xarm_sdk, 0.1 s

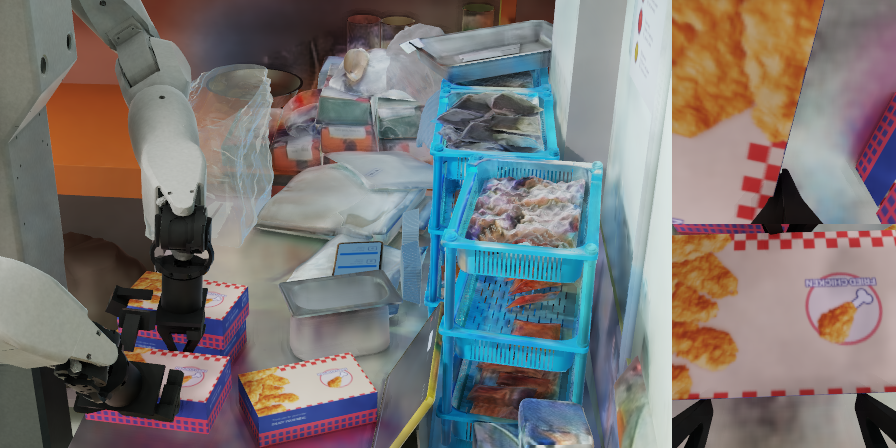R 322 -326 101, 9 64 -76, 99 -13 1, 90. L 343 -198 90, -8 -2 -100, -11 99 -1, 0. Camera 685 -1462 938, -8 89 -44, 100 9 0
right.set_servo_cartesian([322.0, -326.3, 100.7, 179.3, -40.2, 82.9])
right.set_gripper_position(849)
left.set_servo_cartesian([343.4, -197.6, 90.3, -179.6, -4.9, -173.9])
left.set_gripper_position(0)

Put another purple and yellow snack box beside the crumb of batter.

right.set_servo_cartesian([309.5, -309.0, 89.9, 180.1, -43.6, 81.5])
right.set_gripper_position(850)
left.set_servo_cartesian([327.6, -221.0, 79.1, -176.5, -5.7, -176.2])
